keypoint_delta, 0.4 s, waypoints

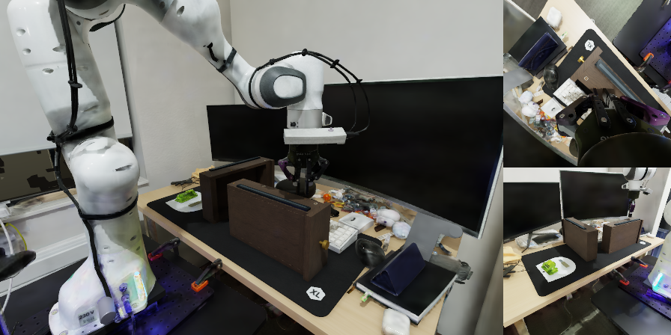R 132 266 644, -1 100 -3, -100 -1 3, 19. Camera 488, -1 29 96, 100 3 0

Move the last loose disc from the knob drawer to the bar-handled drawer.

R507506497507500509498500508
